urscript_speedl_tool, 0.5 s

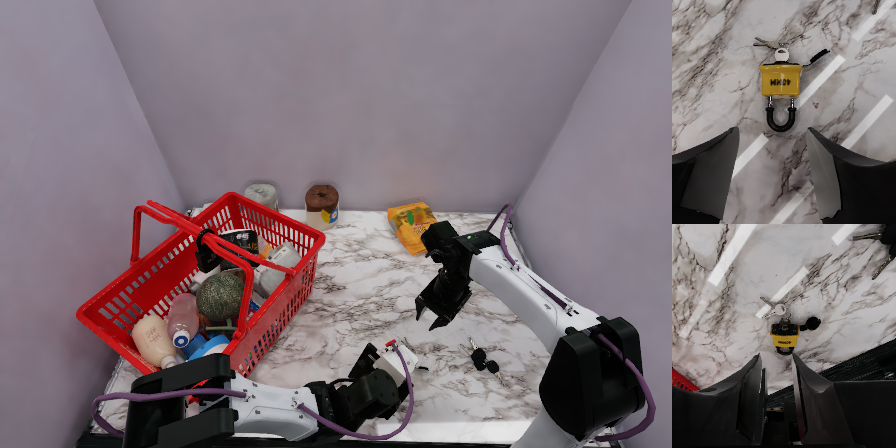R 218 694 371, 3 100 9, 71 5 -70, 30. L 115 768 271, 58 50 65, 71 9 -70, 63. Camera 826, 1 72 70, 100 -1 0

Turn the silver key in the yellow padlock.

speedl(in_tool([0.000, 0.000, 0.000, 0.00, 0.00, 0.00]), a=5) # right
rq_move(181) # right
speedl(in_tool([-0.020, -0.004, 0.003, 0.01, -0.07, 0.04]), a=5) # left
rq_move(99) # left
